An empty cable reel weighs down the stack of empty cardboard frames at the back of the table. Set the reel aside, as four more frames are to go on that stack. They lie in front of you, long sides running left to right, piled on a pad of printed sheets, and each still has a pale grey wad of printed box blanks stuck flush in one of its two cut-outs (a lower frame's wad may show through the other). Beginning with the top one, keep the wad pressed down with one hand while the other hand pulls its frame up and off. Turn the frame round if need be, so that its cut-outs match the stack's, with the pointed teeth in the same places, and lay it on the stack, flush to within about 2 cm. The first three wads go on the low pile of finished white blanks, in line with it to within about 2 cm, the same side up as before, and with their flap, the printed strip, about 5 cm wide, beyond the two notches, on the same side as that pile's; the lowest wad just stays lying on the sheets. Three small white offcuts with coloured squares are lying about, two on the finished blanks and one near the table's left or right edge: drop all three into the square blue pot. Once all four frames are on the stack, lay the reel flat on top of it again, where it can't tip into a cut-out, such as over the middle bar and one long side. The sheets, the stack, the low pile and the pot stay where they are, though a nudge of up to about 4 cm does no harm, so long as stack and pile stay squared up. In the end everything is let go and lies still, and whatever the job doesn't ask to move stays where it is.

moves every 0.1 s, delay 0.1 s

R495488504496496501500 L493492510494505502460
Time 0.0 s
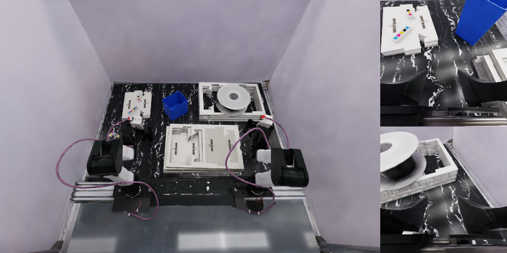C558 R596712385529525592595504469088 L434726385522537590598491480088

R490475508492492502500 L486485520487509505460
R481449517485485503500 L474470542477519510469
R473429523480480503500 L464456557470527515500
R462439526470474502500 L460472557461533519500
R452463523460471500500 L459500547450537522500
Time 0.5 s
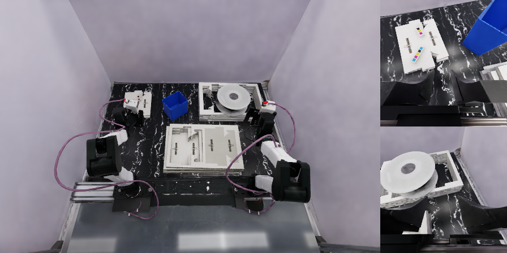C558 R591690394517529594598504481088 L425712403525548584596499472047

R439500524453469497500 L461519536448536523500
R429523526451468496500 L460518534451535523500
R428534526455469493500 L465512522460530520500
R433532526460472492500 L471510506467525517500
R445525521468476491500 L482511485474518511500
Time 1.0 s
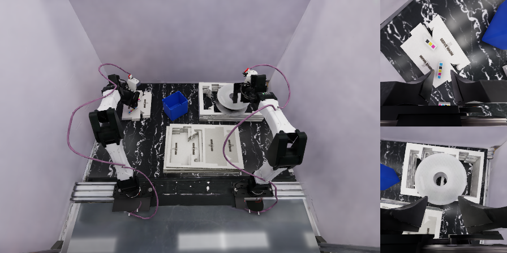C558 R568683415488566574599501516088 L413712427528581552584505446047

R454518515474480492500 L494510468480511505500
R470513503480485493500 L500503469487507501500
R481508496484489494500 L500496482494504500500
R492505489489493496500 L499494491498503500500
R497502487492495497500 L498493494
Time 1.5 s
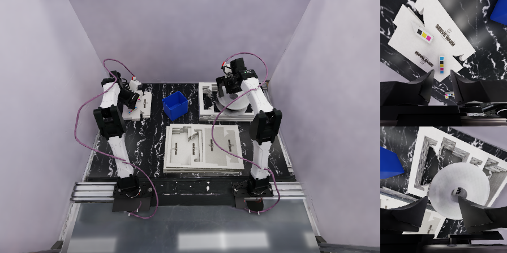C558 R552689426481583552593500535088 L410717422527591532577499436047

R499501487495497498500 L498492496
R498499492497497499500 L498492499
R498497496 L498492501
R497496497 L499491503
R497497498 L500492504
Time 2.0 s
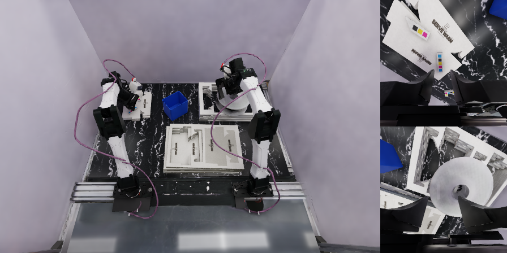C558 R552690423481586547593500537088 L410717420528592529576498435047

R497499499 L501493503
R498501499 L501494502
L501495502
L501495502
L501497502
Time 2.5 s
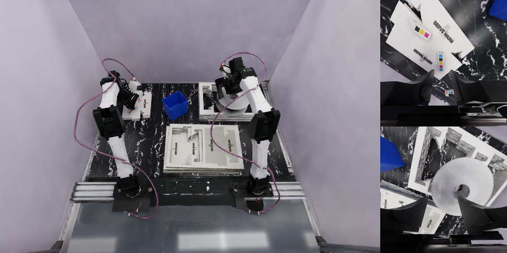C558 R551689423480586547592500539088 L409716420527591530576499435047

L501498501
hold
hold
hold
hold
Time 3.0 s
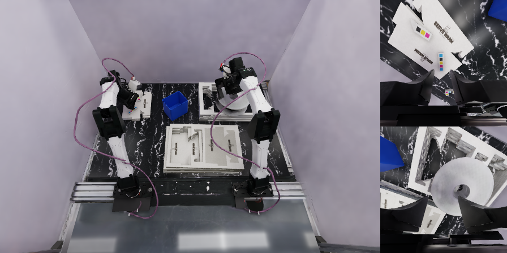C558 R551689423480586547592500539088 L409715420527591531576499435047

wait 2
R499508503 L500510502
R497517506 L499519503
R497523506 L498526503
R497528505 L498534500
R497527503 L499534498497500500500
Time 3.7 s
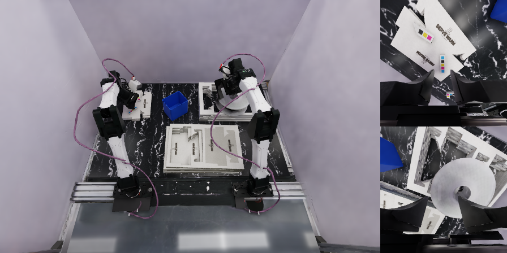C558 R551692424480586546592500539088 L409717422527590533576501435047

R497523504 L499534497497500500500
R497515504 L499530496497500500500
R498509504503501501500 L499527496496500500500
R498501504504501501500 L499522496496500500500
R498498503504501501500 L499519495496500499500
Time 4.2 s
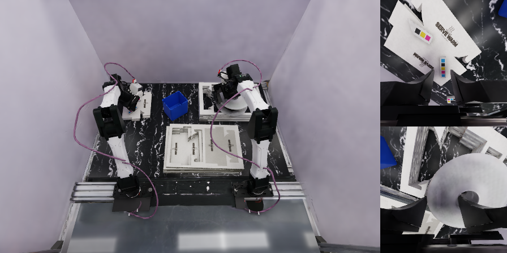C558 R551701424481587544592500539088 L409722423527590534576502435047

R499497501503501501500 L500520494496500499500
R499496500 L500520494495500499500
R499495499 L500519494495500499500
R499495499 L500516495496500499500
R499494499 L501515495496500500500
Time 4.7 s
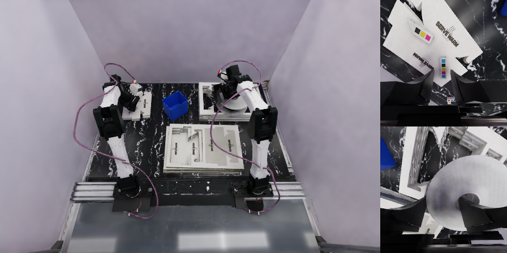C558 R551703425480587545592500539088 L409723423527590534576501435047

R499491500 L501512496497500500500
R499489500 L500507497
R500490500 L500502500
R500493500
hold
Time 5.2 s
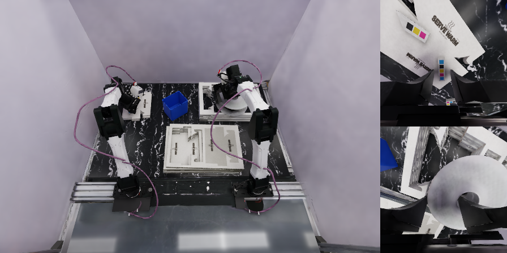C558 R550700424480586547592500539088 L409727421528591531576499435047

R501503500
R501504500
R501504500
R501504500
R500504500
R500504500
R500504500
R500504500
R500504500
R500503500
R500503500
R500503500
R500503500
R500503499499500499460 L500499500500500500460
R500503500499500499460 L500499500500500500460
R500502499499500500460 L500499500500500500465
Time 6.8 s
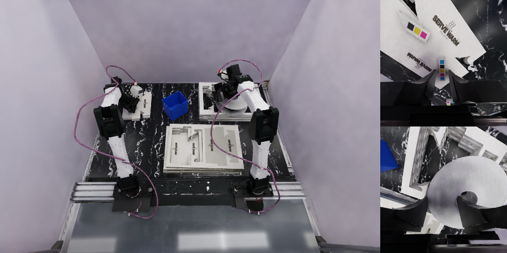C558 R551700424480586548592500538079 L409727422527591531576499435026

R499502499499499500460 L500499500500500500485
R500502499499500500460 L500499500500500500485
R500502499 L500499500500500500485
R500495499 L500489500
R500488499 L500478500
R500475499 L502458500
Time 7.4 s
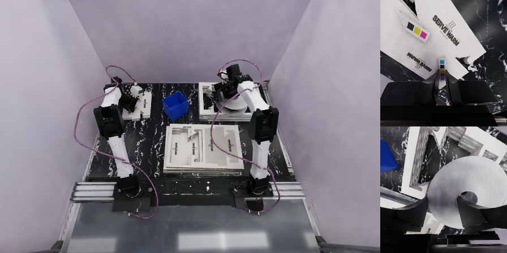C558 R550700425481586547592500538079 L409727421527591531576499435016

R500462499 L503439502
R500457498 L519430501502500498490
R500457498503500500490 L536433496501499496490
R501470496 L559447490499499493490
R502483496 L574451489500499491490
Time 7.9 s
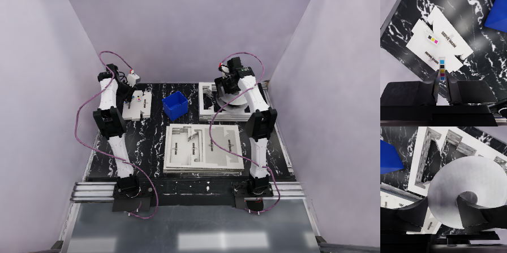C558 R550690425480586546592500539079 L412704425527589538576505435016

R502491497 L582451492503498490490
R501492499 L583444496508496490490
R501488502504500501490 L585449500512494490490
R500486504505500501490 L586459503513494489490
R500485504506500501490 L587478505513493490490
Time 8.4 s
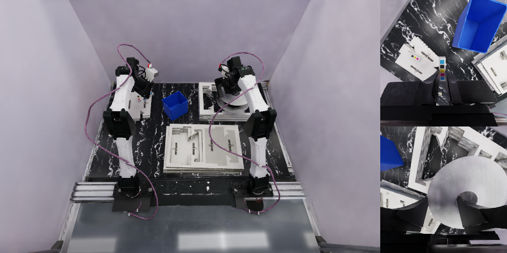C558 R550691423481588543592501539079 L443693422535586538575499433016

R500486505506500501490 L586491510512493490490
R500486505506500501490 L572505513512492491490
R500487503505500501490 L560510516512492492490
R501488501504500501490 L534510516511492493490
R501489500 L516504518511493494490
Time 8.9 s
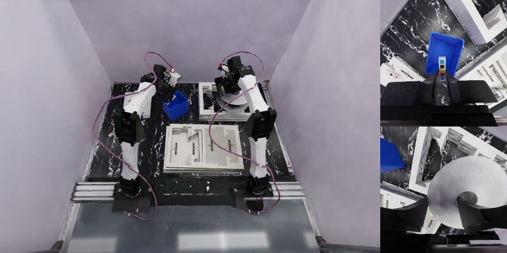C558 R550689425481587545592501539079 L473699419540581542575497434016

R501493499 L504496517511494495490
L501490515510495496490
R500504499 L501483512510496496490
R500506499 L500478511509497496490
R500505500 L500478508508497497490
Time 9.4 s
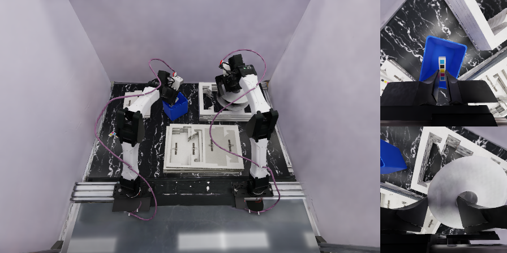C558 R550686424480586548592500539079 L476706422540579546577498436016

R500504500 L500479507507497497490
R500503501 L500480506506497497490
R500502501 L500481506506497497490
R500502500 L500483505505498498490
R500502500 L499488504504499498490
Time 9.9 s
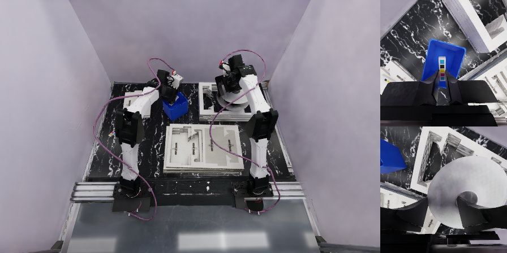C558 R550686424480586547592500539079 L476703423541576550578499438016

R500502501 L499496502
R500502501 L499502501
R500502500 L499505500
R500502500 L499505500
R500502500 L499504500
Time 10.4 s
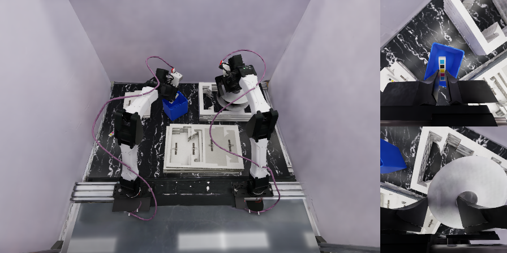C558 R550686424480586547592500539079 L476699424541574553579501438016

R500502501 L499504499
R500502500 L500504499
R500502500 L500504499
L501504499
L501504499
L501503499
L501503499
L501503500
L501503500
L501502500
L501502500
L501502500
L501502500499500500527
L501502500499500500527
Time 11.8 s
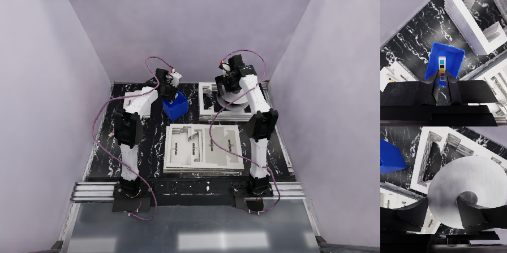C558 R550686424480586547592500539079 L476700424541574553579500438016

L501502500499500500525
L501502500
hold
hold
hold
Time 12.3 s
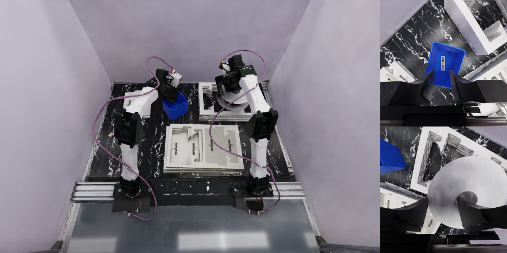C558 R550686424480586547592500539079 L476701424541575552579500438042

R505502488 L500485500
R510502475 L499472501
R519500450 L478463509501491500500
R526481434504499501490 L456462516500483500500
R531464429511499503490 L433477520498474501500
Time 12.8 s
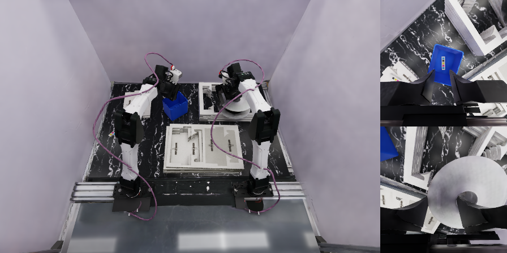C558 R552697413482591537592503539079 L475694425541574554580500440042

R534462429512500503490 L417491524496468502500
R534473431511499502490 L415512523495465503500
R533487431507499501490 L420523523495464503500
R538503434505498501490 L427533522496464503500
R544512436503498501490 L430538524498464502500
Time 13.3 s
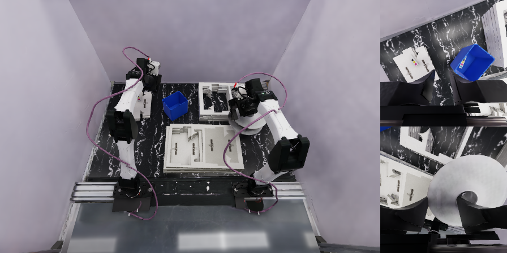C558 R565689383480588544593503537079 L447693434519577561596498472042

R553527454504497501490 L432541526500465502500
R557537471504496500490 L433543526502465502500
R549547488504494500490 L440541522502469503500
R540551498504492500490 L448538519501472503500
R521544505506491500490 L462526515502479503500
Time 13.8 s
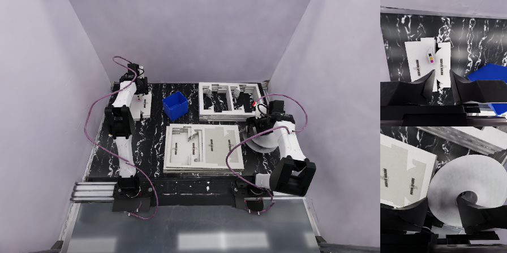C558 R586703365482588543595504532079 L424709442496580560600498509042

R509539509506492501490 L472515512503483502500
R501529510507493500490 L482499512505489503500
R499522510507495500490 L487488512507492503500
R500515509506496500490 L489485511507494503500
R500512507505497500490 L490487510506495503500
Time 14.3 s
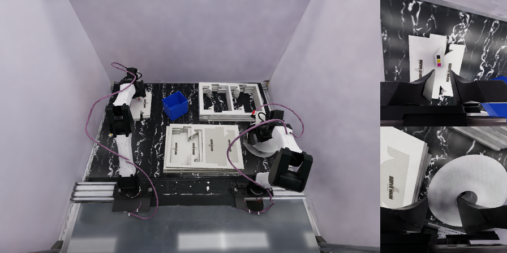C558 R590717365479588543593504537078 L418718443488581557598499522042

R500508505504497500490 L491489508505496503500
R499507502502498501490 L491489508505496503500
R498506500 L492490507504496503500
R498505499 L493492505503497502500
R498505498 L495494503502498501500
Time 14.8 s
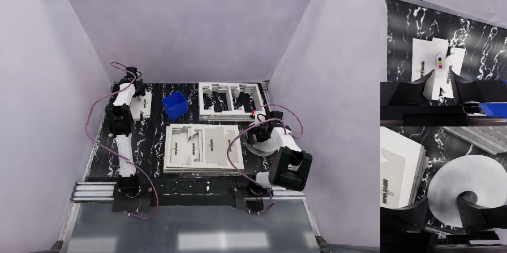C558 R591719367480586546593501538078 L416716445485579559597500525042

R498504498 L498499501
R498504498
R498504498 L501502499
R497503497 L502502499
R497503497 L502501499
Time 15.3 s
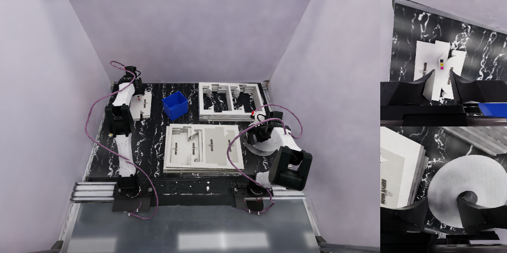C558 R591719367480586547592500539078 L415715446483578560596500527042

R497503497 L502502499
R497503497 L502502499
R497503496 L502501499
R497502496 L502501499
R497502496 L502501499
R497503496 L502501499
R497503496 L502502499
R497502496 L501501499
R497502496 L501501499
R497502496 L501501499
R497503496
R497503496
R497502496
R497503496
R497503496
R497503496
R497503496499500501514
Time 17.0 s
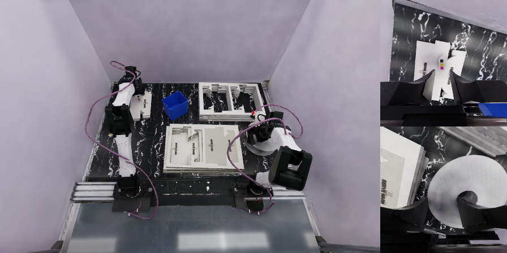C558 R591719367480586548592500539078 L415715446483578560596500527042

R497502496499500501511
R497503496499500501510
hold
R501498500
R501498500
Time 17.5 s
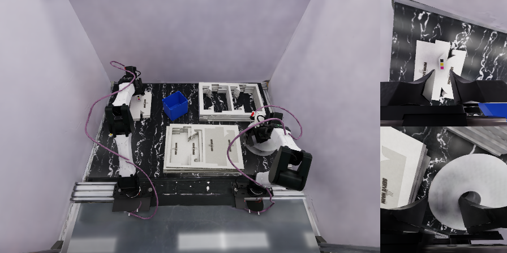C558 R590721366478585547592502540087 L415715446483578560596501527042

R501498500
R502493499499501499500 L499508504
R502489498498501498500 L497516507
R503480496496501497500 L497523509
R504472495495501496500 L496525511
R506466495496501495500 L496519510503500501500
R507464494496501494500 L496514509504500501500
R506465492495500494500 L496510507504500501500
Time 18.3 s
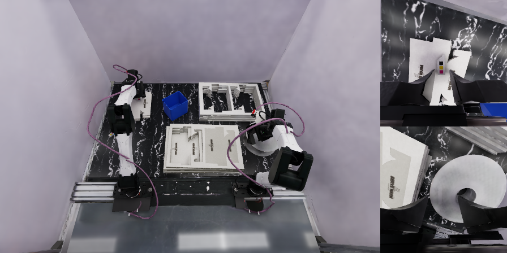C558 R590715365478588543592504539087 L415723447483580558596501527042

R506465492495500494500 L497511504
R505470493496500495500 L497510502
R504475494497500495500 L497509501
R503483495498500496500 L497509500
R503488497499499496500 L497510499
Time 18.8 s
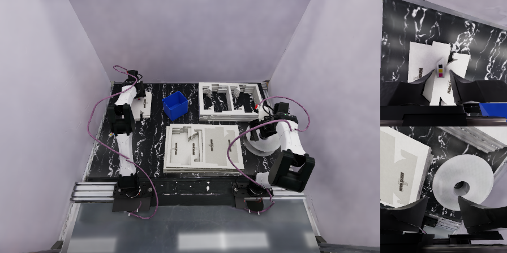C558 R591705364480590539592504538087 L415724449483578560596500527042

R504491499501499496500 L497509498
R505491500501499496500 L497505499
R505491502502499495500 L497502500
R505491502502499495500 L498499501
R505491503503500496500
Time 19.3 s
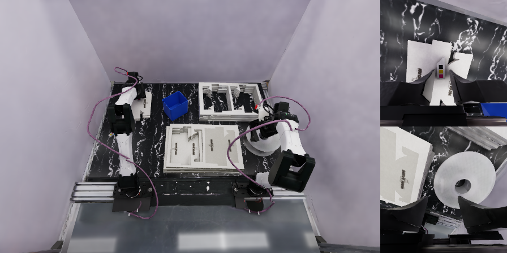C558 R591704363480591537592504538087 L415726448483578560596501527042

R503493502502500497500
R502496501
hold
hold
hold
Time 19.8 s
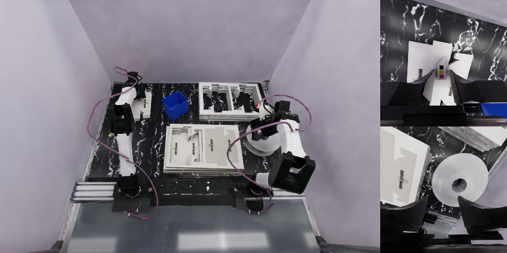C558 R592702363484591539592500538087 L414726448482578560596501527042

hold
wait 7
L500500499500500500460
L500500499500500500460
L500500499500500500470
L500500499500500500480
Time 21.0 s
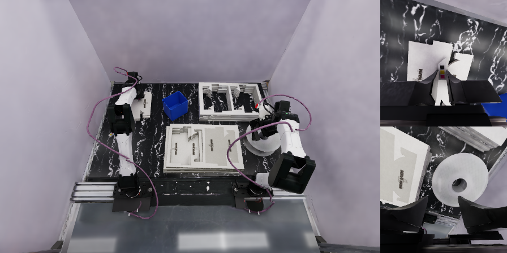C558 R592702363484591539592500538087 L414726448482578560596501527021

L500499500500500500480
L500499500500500500480
L500489500
L500478500
L502457499
L504436499
L519422496503504500490
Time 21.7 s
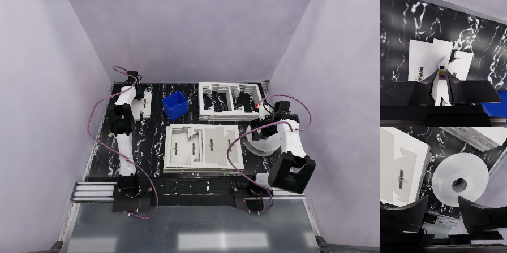C558 R592702363484591539592500538087 L414723448483579559596501527021

L535422488502506500490
L554434474499509500490
L570431468500512500490
L579426466504513500490
L579424465508512499490
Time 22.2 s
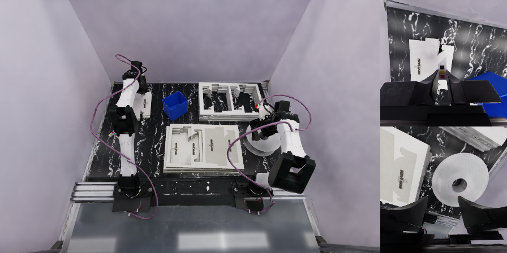C558 R592702363484591539592500538087 L428705443488581558599502517021

L577440463508511499490
L576462461505509500490
L577483463504508500490
L579494467505508499490
L567503473506506498490
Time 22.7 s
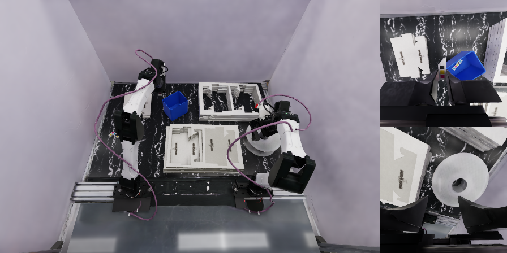C558 R592702363484591539592500538087 L460693429499579561600503498021

L556503481508504497490
L531500494510500496490
L515499504511497496490
L503492509511495496490
L501486511511495496490
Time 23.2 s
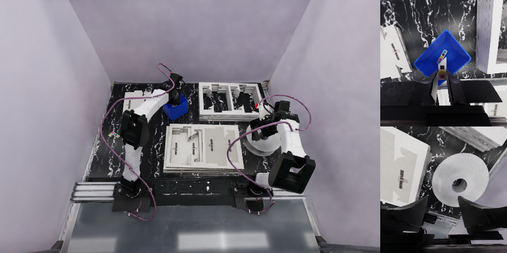C558 R592702363483591539592500539087 L477705419504581559599504488021

L502478510510496496490
L502474509509497496490
L501473507508497496490
L501474506508497496490
L501474505508497496490
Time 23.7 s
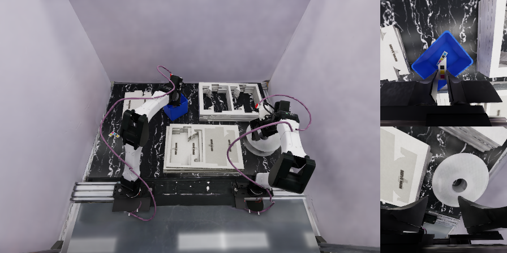C558 R592702363483591539592500539087 L477707420504579561599504489021

L501474505508497497490
L500477504506497497490
L500484503504498498490
L501494502
hold
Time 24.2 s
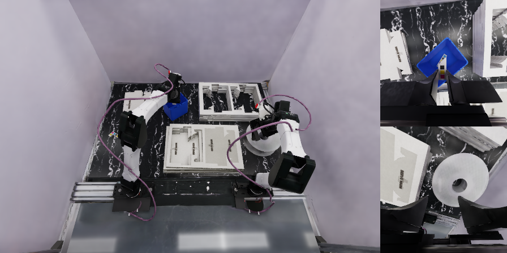C558 R592702363483591539592500539087 L477700421505575566600501492021

L501502501
L501502501
L501502501
L501501501
hold
L501501501
L501502501
L500504500
L500505499
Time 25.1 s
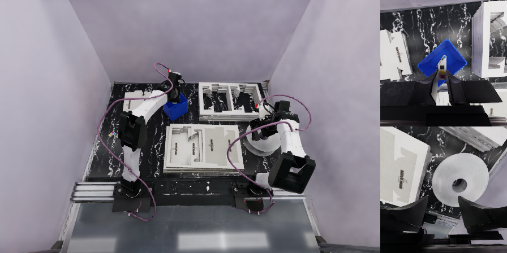C558 R592702363483591539592500539087 L477699422505574567600500492021

L500505499
L500505499
L500505499
L500505499
L500504499
L500503499
hold
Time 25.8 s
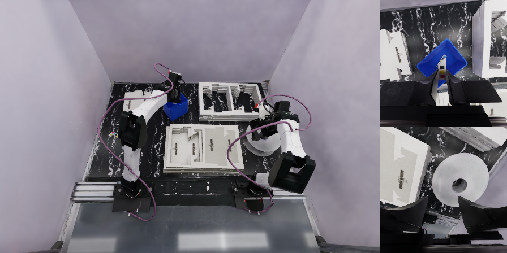C558 R592702363483591539592500539087 L478700422505575566600501492021

hold
hold
L500500499500500500522
L500500500500500500522
L500500500500500500521
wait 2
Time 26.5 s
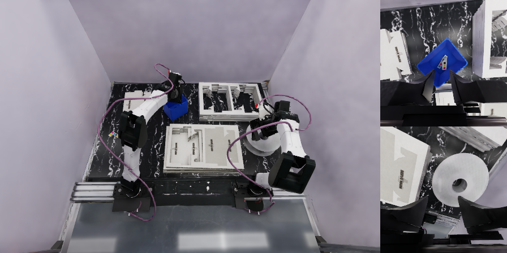C558 R592702363483591539592500539087 L477700422505575566600501492042

hold
hold
L499486499
L498473499
L475462489500492500500
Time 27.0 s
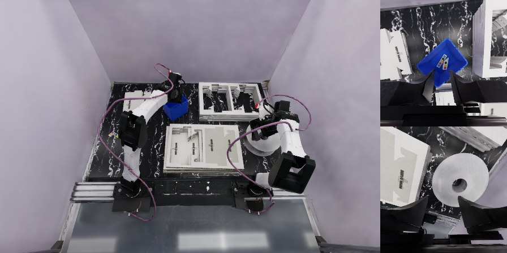C558 R592702363483591539592500539087 L477699422504575566600501492042

L453458478500484500500
L428475463498476501500
L411481456499471501500
L406495453500468500500
L411508456500468500500
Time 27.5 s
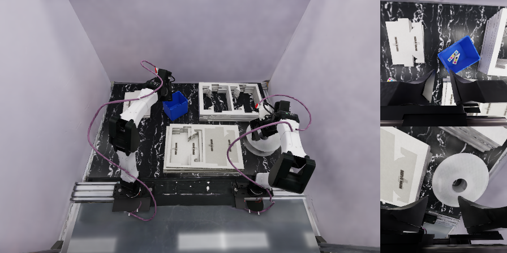C558 R592702363483591539592500539087 L459690414492576564599501511042

L417522459500469500500
L421529464502469500500
L423530466504470500500
L423529468505470500500
L424527470507470500500
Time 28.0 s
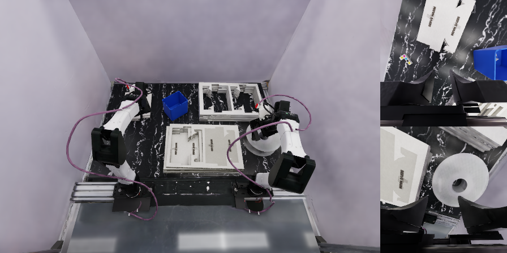C558 R592702363483591539592500539087 L427702397469580551588505547042

L425528470507471500500
L427530470506472501500
L428530470506473501500
L437525475506476502500
L445521478506479502500
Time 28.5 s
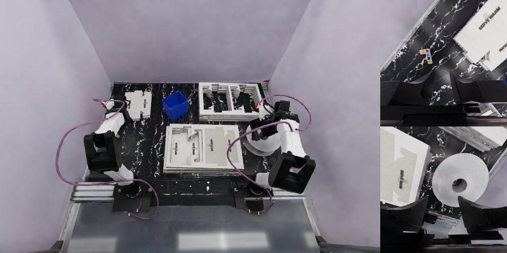C558 R592702363483591539592500539087 L399716384453580537566504575042

L462514486505485502500
L473511490504489502500
L486508494502494502500
L493509494501496501500
L496508494500497501500
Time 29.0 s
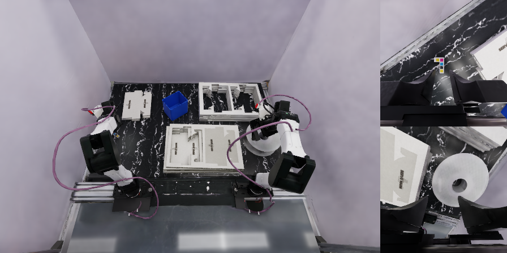C558 R592702363483591539592500539087 L386719381447578533554501584042

L497508493499497501500
L497508493499497501500
L497509492499497501500
L497507493
L497504495
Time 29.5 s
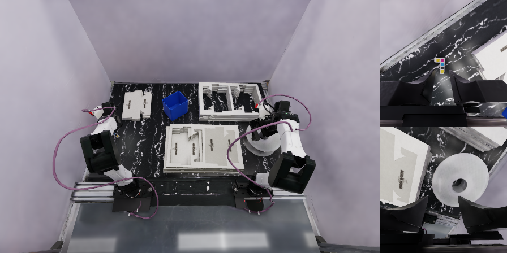C558 R592702363483591539592500539087 L386721380446578532552501585042

L498500499
hold
hold
hold
hold
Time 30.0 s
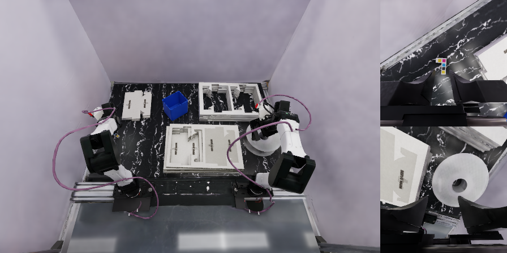C558 R592702363483591539592500539087 L385721379445577531551501586042

L504509499499501500505
L508517499500501500505
L509523499
L509525501
L507519506
L505515508
